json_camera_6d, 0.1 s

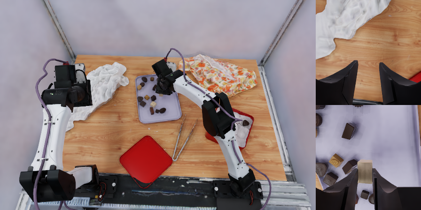R 19 -72 1102, -12 -5 99, 98 16 12, 22. L -297 -20 874, -4 -15 99, 100 -7 3, 32. Camera 976, -1 -52 -86
{"right": {"position": [0.019, -0.072, 1.102], "rotation": [0.163, -0.986, -0.031, 0.980, 0.159, 0.123], "gripper": 0.022}, "left": {"position": [-0.297, -0.020, 0.874], "rotation": [-0.065, -0.987, -0.148, 0.997, -0.071, 0.033], "gripper": 0.032}}

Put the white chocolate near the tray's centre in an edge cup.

{"right": {"position": [0.056, -0.088, 1.055], "rotation": [0.187, -0.976, -0.109, 0.973, 0.169, 0.154], "gripper": 0.011}, "left": {"position": [-0.297, -0.021, 0.875], "rotation": [-0.065, -0.987, -0.148, 0.997, -0.071, 0.033], "gripper": 0.031}}
